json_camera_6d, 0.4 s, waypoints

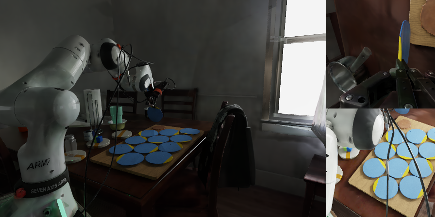R -64 -14 1391, 19 72 67, -44 67 -59, 2. Camera 437, -4 -98 -21
{"arm": {"position": [-0.064, -0.014, 1.391], "rotation": [0.876, 0.188, -0.444, -0.444, 0.672, -0.592], "gripper": 0.002}}

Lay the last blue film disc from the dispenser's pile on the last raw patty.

{"arm": {"position": [-0.014, 0.002, 1.404], "rotation": [0.964, 0.013, -0.264, -0.170, 0.796, -0.581], "gripper": 0.000}}
